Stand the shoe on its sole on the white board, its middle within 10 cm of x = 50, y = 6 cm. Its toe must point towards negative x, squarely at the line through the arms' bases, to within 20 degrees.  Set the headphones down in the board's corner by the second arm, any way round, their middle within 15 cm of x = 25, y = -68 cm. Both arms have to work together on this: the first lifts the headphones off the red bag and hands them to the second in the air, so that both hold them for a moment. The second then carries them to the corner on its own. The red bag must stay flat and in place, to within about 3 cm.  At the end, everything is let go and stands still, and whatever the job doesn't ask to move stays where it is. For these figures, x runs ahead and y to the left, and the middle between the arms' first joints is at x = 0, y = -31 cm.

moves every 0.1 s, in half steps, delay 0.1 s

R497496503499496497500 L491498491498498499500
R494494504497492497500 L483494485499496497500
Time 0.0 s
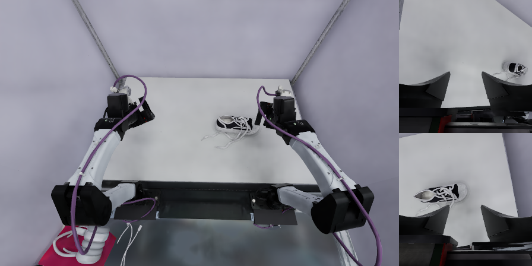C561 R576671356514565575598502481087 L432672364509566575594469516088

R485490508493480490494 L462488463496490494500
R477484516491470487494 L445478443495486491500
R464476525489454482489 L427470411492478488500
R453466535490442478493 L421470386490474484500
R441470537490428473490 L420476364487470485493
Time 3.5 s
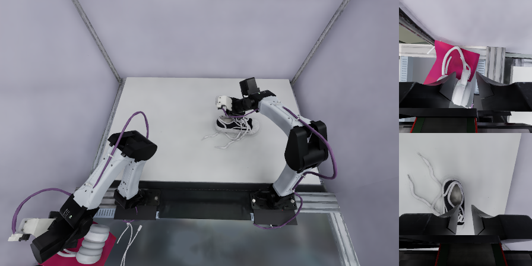C561 R537684382449580533504464593035 L372687248421562498498501600056

hold
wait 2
R500504500 L497506497
R498508499 L493510497
R497508501 L491510496500498500500
R498512499 L491512496
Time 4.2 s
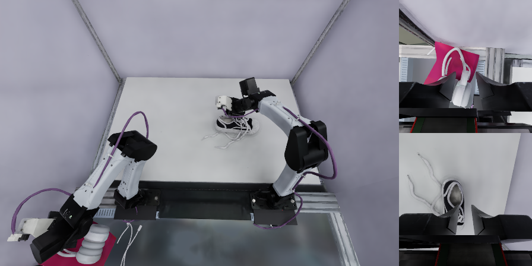C561 R537684382449579533504463593035 L371687248421561498498501600056

R501518498 L490516493498496499500
R502518496 L491514496
R502522496 L489514495
R502526492 L489516490497496497500
R503526493 L492516490497496497500
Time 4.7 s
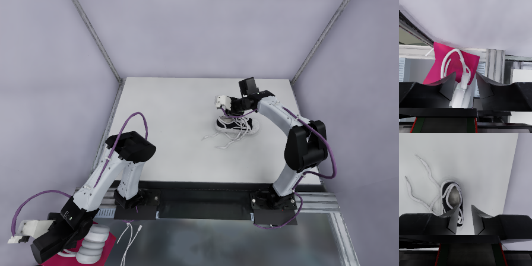C561 R536684383448578534503462592035 L369689248420560498497499600056

R505530489495502497500 L493518490497496497500
R506534487493502497500 L496520494495496497500
R506536487493502497500 L496518494495496497500
R505538485493502497500 L497520497495498497500
R506542483493502497500 L496518494495498497500
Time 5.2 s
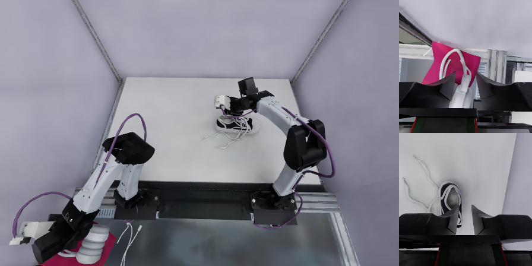C561 R535684384448578535503461592035 L368692247420560498496498600056

R508540484491502496500 L498518495495498497500
R507542485491502496500 L498520495495498496500
R504542486493504497500 L498520495495498496500
R504540486493504497500 L498518495495498496500
R503540488493504497500 L498520495
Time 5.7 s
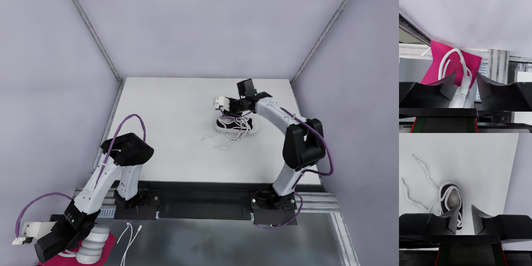C561 R534687384448578535503461592035 L368694247420560498496498600056

R505542489493504497500 L498522495495498497500
R507544490491504496500 L498520495495498497500
R506544487491504496500 L500520496
R504544486491506496500 L498518495495498497500
R504542486493506497500 L498518495495498497500
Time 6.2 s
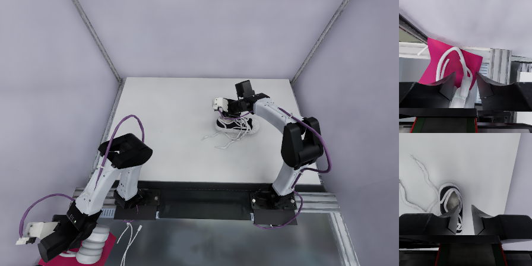C561 R533689385447578534502461592035 L368697247420560497495498600056

R506544487493506497500 L497520497
R508546488491506496500 L497520497
R510544489491506496500 L498518495495498497500
R508546488491506496500 L498514495495498497500
R505544489493506497500 L498510495495498497500
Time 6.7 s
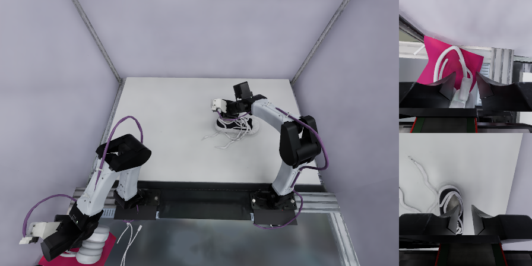C561 R531692386447578534502461592035 L367700247420560497495498600056

R506542487493506497500 L500508496495498496500
R509546486492506494500 L502506496
R513546486492506494500 L502506496
R514546484492506494500 L502506496
R517548483492506494500 L502506496
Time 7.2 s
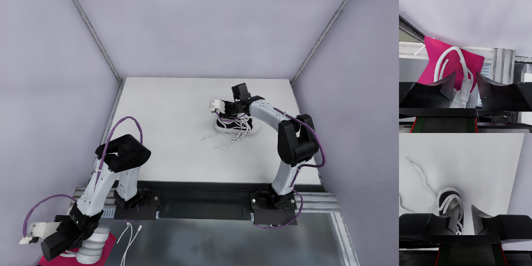C561 R530694386447577534502461592035 L367700247420560497495499600056

R517548483492506494500 L503504499
R517546483494506495500 L503504499
R517546483494506495500
R517548483494506495500
R516544485494506495500
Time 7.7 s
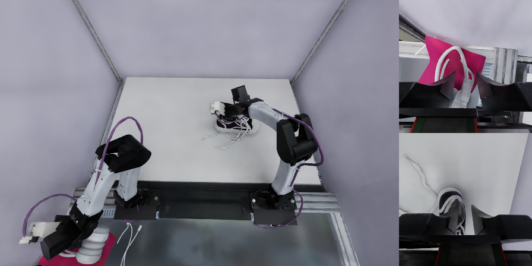C561 R530698386447577534502461592035 L367701246421561495495501600056

R516546485492506494500
R517546483492506494500
R517546483492506494500
R517546482492506494500
R517548482494506495500
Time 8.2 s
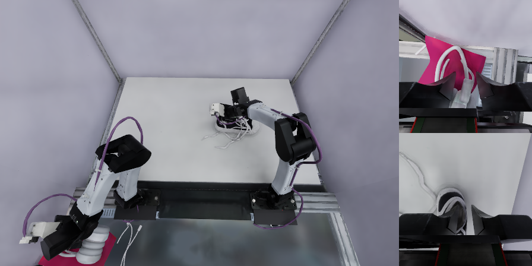C561 R530701386447577534502461592035 L367701246421561495495501600056

R518548480492506494500
R519552478490506493500
R521558474488506492500
R522558473487506494500
R523562469485506493500
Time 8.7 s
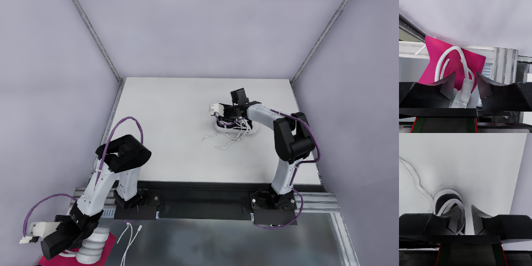C561 R529701388446575537502458591034 L367701246421561495495501600056

R522568466484506492500
R523570464482506492500
R500500500500500500500 L500500500
hold
R501500498
hold
R503500499500500500466 L500500500500500500460
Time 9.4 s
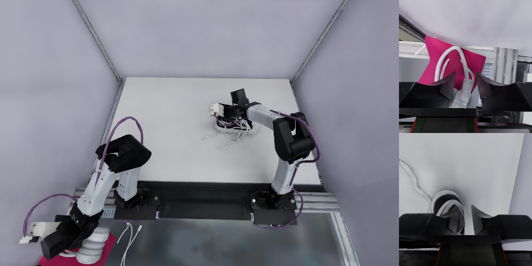C561 R529702389445574538502456590034 L367701246421561495495501600056

R501500498500500500466 L500500500500500500460
R501500498500500500479 L500500500500500500460
R502504496498500499492 L498498499499500502482
R502502496498500499492 L499498497499500502483
R502502496498500499492 L498498499499500502483
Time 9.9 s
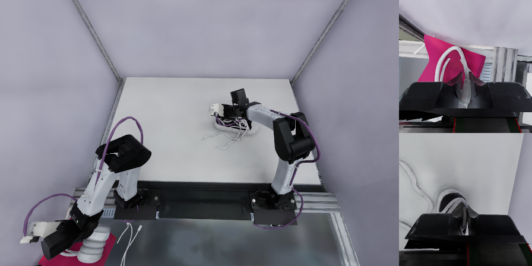C561 R529701389445574538502456590009 L368701247422562495495501600019

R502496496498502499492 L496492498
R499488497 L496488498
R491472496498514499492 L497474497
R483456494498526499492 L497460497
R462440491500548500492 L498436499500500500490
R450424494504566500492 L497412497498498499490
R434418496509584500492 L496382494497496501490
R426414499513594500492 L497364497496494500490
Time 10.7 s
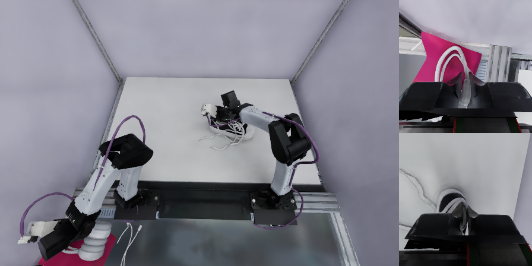C561 R521701384453578541515461591009 L369697248424565498494496600018

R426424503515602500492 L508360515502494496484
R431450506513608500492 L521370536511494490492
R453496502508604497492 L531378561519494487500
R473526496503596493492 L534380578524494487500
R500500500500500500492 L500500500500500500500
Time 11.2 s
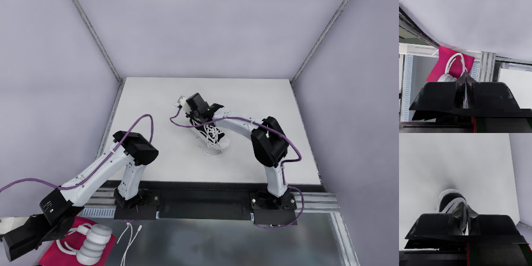C561 R497694379475576560554459574009 L370671252425566497493496600000

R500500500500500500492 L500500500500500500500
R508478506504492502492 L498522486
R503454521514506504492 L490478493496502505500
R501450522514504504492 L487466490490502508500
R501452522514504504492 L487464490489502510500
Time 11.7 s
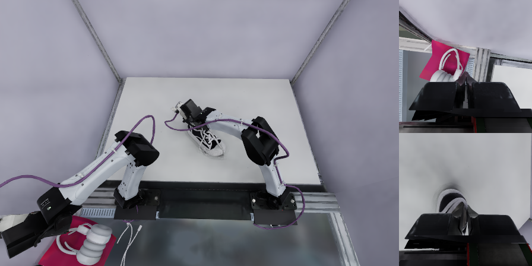C561 R496701376479580556555462575009 L372673255428569501491490599000

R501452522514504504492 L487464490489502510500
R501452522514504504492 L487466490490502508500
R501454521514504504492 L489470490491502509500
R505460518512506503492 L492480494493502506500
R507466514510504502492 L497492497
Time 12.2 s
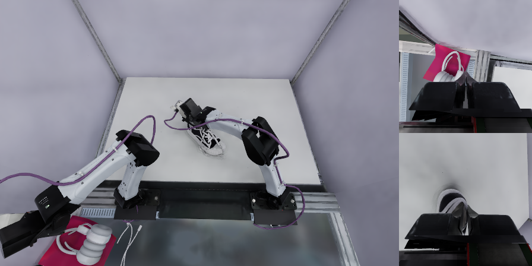C561 R495700377478579557555462574009 L371669254426567499492493599000

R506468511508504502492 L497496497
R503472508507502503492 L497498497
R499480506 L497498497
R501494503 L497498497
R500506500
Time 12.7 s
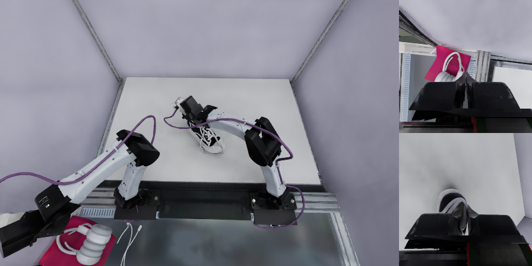C561 R495694378478576561557459571009 L370669254425567499493494600000

R501512498
R502512496
R502512496
R501504498 L503506499501502498514
R501496498499502497492 L504510495499504497507
R504478502502512496492 L510522489497512492517
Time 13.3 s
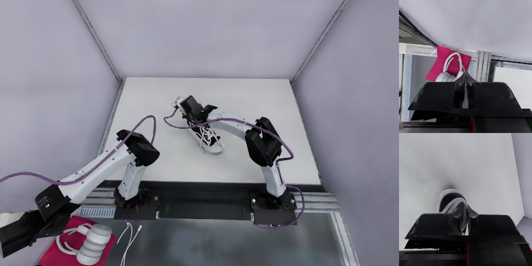C561 R495694379478575562557459571009 L370668253425566498493495600006

R506460505504522495492 L516534485495518487508
R513466510509536495492 L523550480493526481528
R515488507510546493492 L529562480493534477519
R516538499504542491492 L531558486493536477526
R516578494500536487492 L530554492494536480514
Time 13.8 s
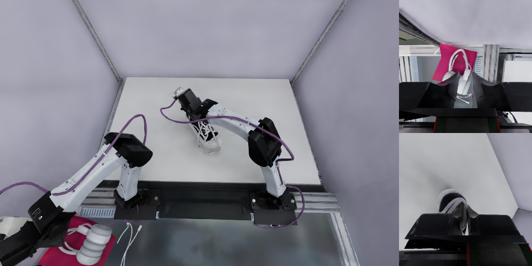C561 R495682383487567573569454556009 L373676247433574502506502600040

R516596490493526486492 L526538501496530485514
R514592489492518488492 L522528506499522488506
R510574487493510490492 L517518510503514493500
R507562485494508493492 L514512513507508494500
R507560485494506493492 L513510515509504495500
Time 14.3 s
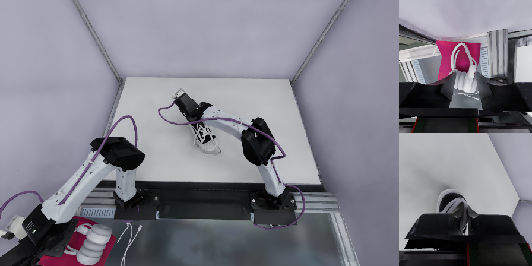C561 R496688383495568574572452549009 L375680245438578506519507598054

R505558485493504492492 L511508514511502496500
R505556485493504492524 L510508516511500496500
R505556485493504490524 L510508516511500496500
R505556485493504490522 L508506515510500498500
R506558483491502491500 L506506511507500499500
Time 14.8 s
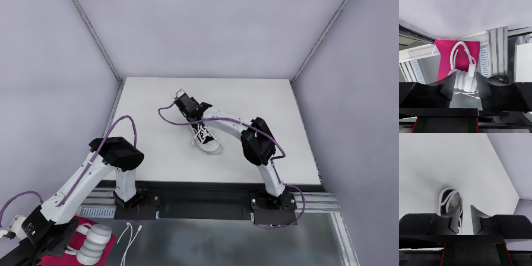C561 R497688383496566575573451547032 L376681246439579508520505598054

R504558482489502490500 L503504508
R506556483488502492500 L502504505
R506546487490502493500 L501504503
R509520486494500495500
R506494487
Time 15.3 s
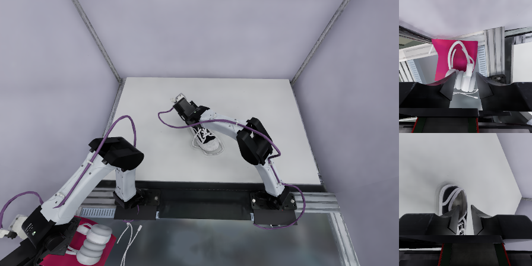C561 R497695381499569572572450548032 L376681246439579510521504598054

R504468482
R505448474
R505428469
R506408468
R504400473
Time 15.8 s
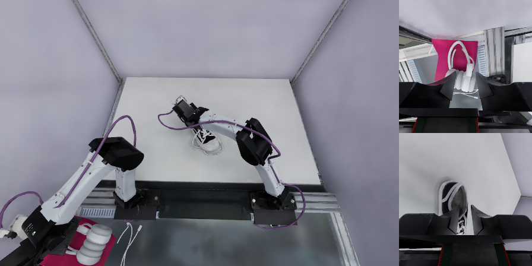C561 R498695379501570571571449549032 L376681246439579510521504598054

R499396484504498506500
R498406495505500509500
R500416500507500510500
R500426500507500510500
R499428502507500510500
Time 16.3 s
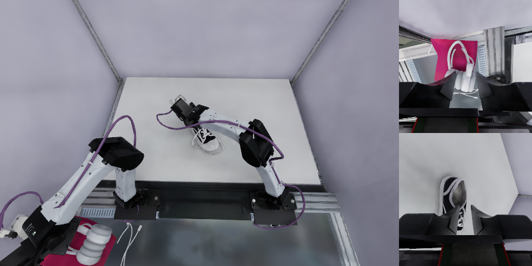C561 R498690376503572569569449551032 L377682247439579510521503598054

R497428503508500510500
R496428505508500510500
R495432506508500512500
R496450505507500510500
R499480502
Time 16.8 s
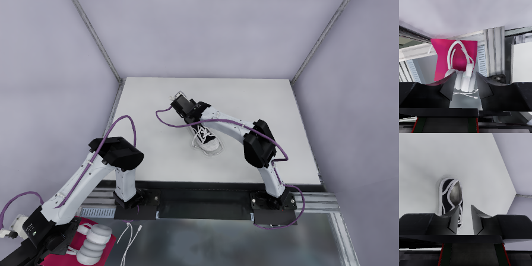C561 R498682376500570572571450549032 L377682247439579510521503598054

R503508499
R503524499
R502524501
R500522500
R500522500
R502522501
R500522500
R500520500
R500518500
R500512500
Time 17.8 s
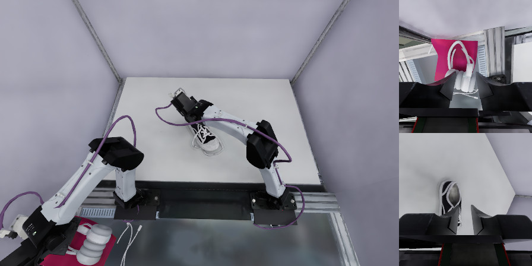C561 R497681376499569572572450548032 L377682247439579510521503598054

R503504499
R501500498
hold
L499506502501500498500
L498514504502500496500
L494534508504500491500
L492548512504500486500
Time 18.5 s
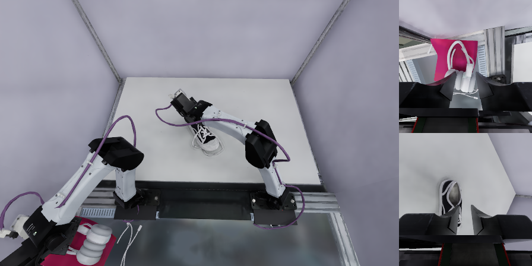C561 R498682376500570572572450549032 L377683247439579511521503598054

L490558511504500486500
L490558508502498486500
R499496502 L491538500500496491500
R499496502 L491534496498496495500
R499496502 L494530493497494497500
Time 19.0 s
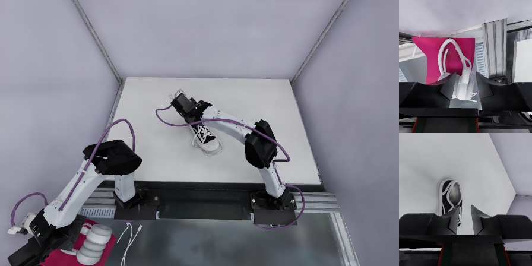C561 R498682376500570572572450549032 L376693249445582514523499597054

R499496502 L495530496
R499496502 L495528497
R499496502 L493522497
R499496502 L495522497
R500496500 L495522497
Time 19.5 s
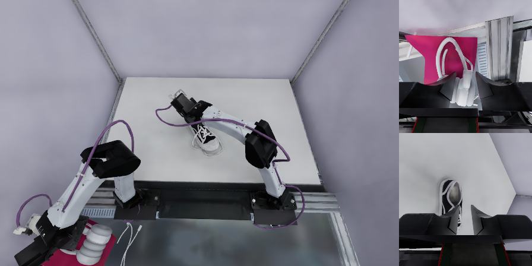C561 R498682376500570572572450549032 L376698249445583513522499597054

R500496500 L496518500
R500496500 L496516500
R500496500 L496516500
L496514500501498498460
L497510501501498498460
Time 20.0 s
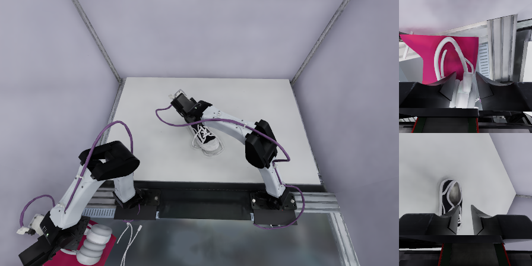C561 R498682376500570572572450549032 L375701249445583513522500598043

L497506501501498498460
R499496502 L497502501501498498484
R499496502 L497502501501498498485
R499496502 L497502501501498498485
R499496502
R499496502
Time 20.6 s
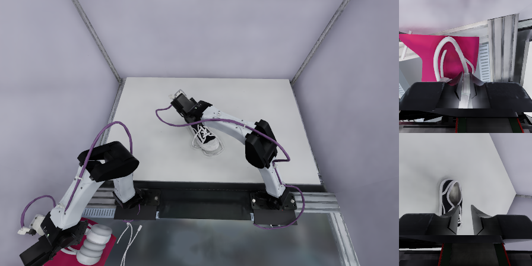C561 R498682376500570572572450549032 L375701249445583513522500598017

R500496500
hold
hold
hold
hold
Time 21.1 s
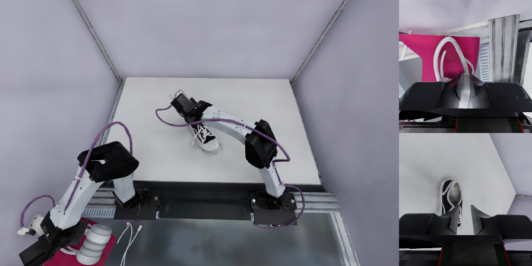C561 R497682376499570572572450549032 L375701249446583512521500598017

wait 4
R500492500501500503500 L500494500
R502490501500500504500 L500488500
R504482500499504513500 L500472500
R504478500498506519500 L499456502
R505470498496508527500 L498426504501494503490
R509466500495510535500 L494400504501488507490
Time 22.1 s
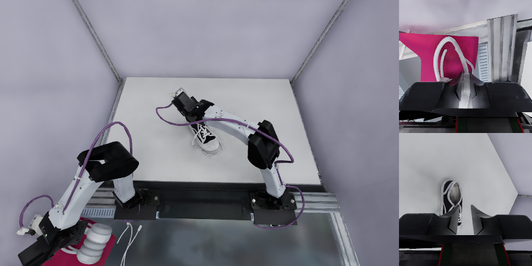C561 R498678375496570572575455548032 L376700250447584514521496598017

R510464498493514543507 L490370511500480515490
R511462496491514549507 L490352522501474521490
R506464492490514555507 L495342544508468526490
R504466491489514557500 L498340561516464527490
R501468487488514559500 L503346583527466528490
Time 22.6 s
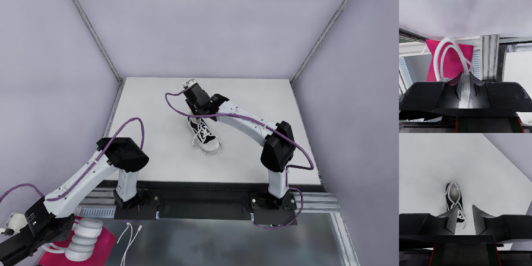C561 R502672374485570570588477542040 L373679253438578508509497600017

R497466488490512559500 L507350598533468529490
R496466485489512561500 L513360614538478527490
R496464485489510561500 L519368626543486526490
R495460482488508563506 L531380633545498521490
R495460482488508563506 L539388639550506516490
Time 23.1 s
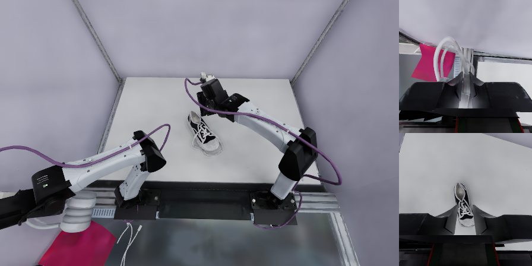C561 R505665370467565568594513533042 L374653275426565515499477597017

R495460478488506563506 L552400641552518511490
R494458475487504562500 L560406642554524507490
R496456471487502562500 L572416635555532501490
R496454470487502562500 L581420635554538498490
R497456463487500562500 L589426623553542496490
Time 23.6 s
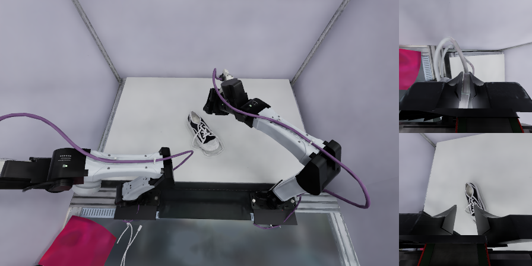C561 R508658364452556567586544525048 L384641300431557544515452586017

R496456461487498562500 L595432619552548493490
R498456457487494562506 L595436604551548490490
R500456453487492562506 L590440597550550488490
R502458448485490561507 L588450587547550484490
R502458444485488561500 L587458584544554481490
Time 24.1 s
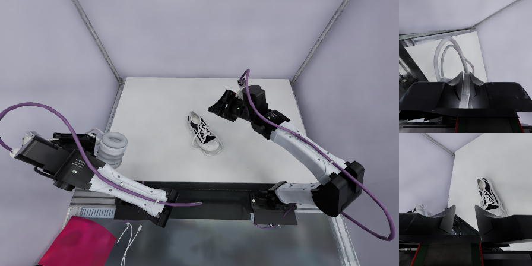C561 R512651354435539565563575517055 L406634324465547581536427558017

R501460436486484559506 L592458578541556479490
R502464435486482559500 L593454574541556479490
R499470436486480555506 L600452569540556476490
R497472439485478551500 L605452564539558474490
R492476450487480542505 L612448558538558471490
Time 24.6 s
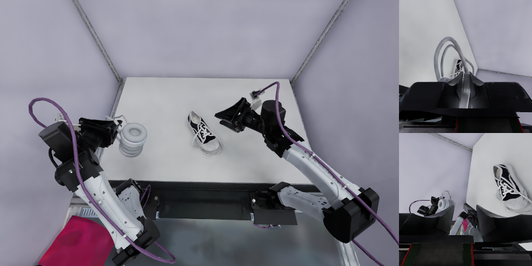C561 R515646342423522560536592513062 L425635336506539592538414534017

R491480458490480535500 L617444557536558470490
R489486471493484525500 L626442552533560467490
R489492482493486519500 L631442550530560463490
R490496493497490512500 L638438540527558460490
R491500500497492507500 L647432531528556458490
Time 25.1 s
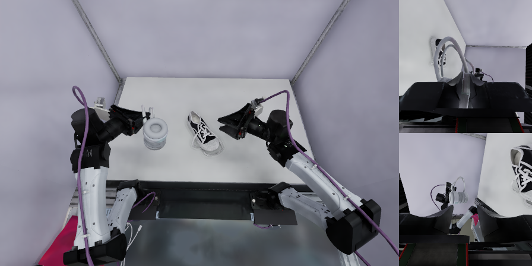C561 R514643334416509553517598510066 L455635345555526580525404513017

R492504503498494504500 L652426515526556457490
R493504506 L653422503526554455490
R493508506 L643420491522548453490
R495510506 L635422479520544452490
R495512506 L610420472520536456490
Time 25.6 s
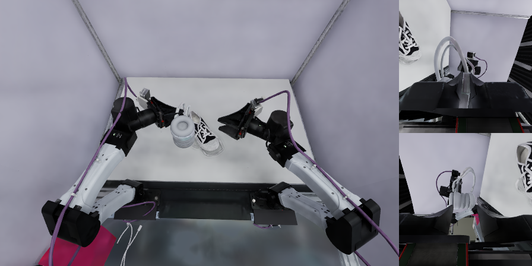C561 R514642334414507551514598511066 L487635345585513551508401511017

R497510505 L590418471521528459490
R499504502 L556422480520518465490
L536430484519510469490
L510436492518502475490
L501442494517498482490
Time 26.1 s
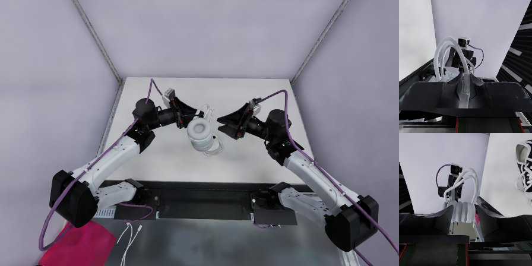C561 R513643334414508550515598510066 L501632341593501537497401510017

L493448497516496485490
L492452498515496487490
L492454498515496487490
L492454498515496487490
L492456498514496489490
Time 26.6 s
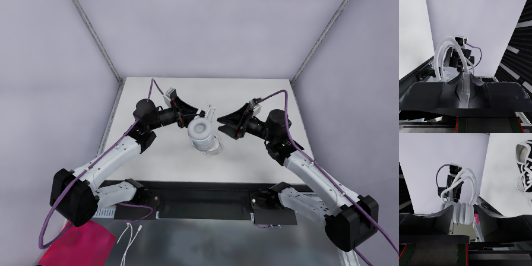C561 R513643334414508550515598510066 L502629340593497537494401509017

L492464498510496492490
L494472499510496493490
L494478499506496496490
L497488503
L498496504
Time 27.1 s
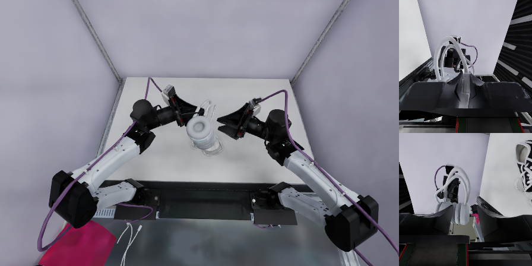C561 R513643334414508550515598510066 L501625340592491537489401503017

hold
hold
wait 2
R491500505
R483498508497498501500
R463500518497498503500
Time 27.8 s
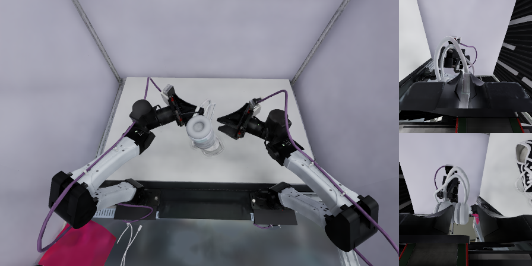C561 R513643334414508550515598509066 L501625340592491538489401503017

R448500527496496505500
R452488522499496506500
R456472524506498507500
R460460525511502510500
R458458525514502509500
